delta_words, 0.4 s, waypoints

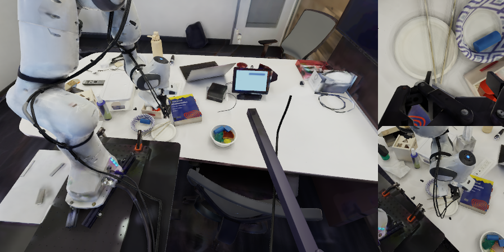R -176 735 750, -15 99 0, -75 -12 65, 88. Camera 850, 0 75 66, 100 0 0

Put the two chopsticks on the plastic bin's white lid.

R right 17 down 24 near 20 tipnear 1 tipright 2
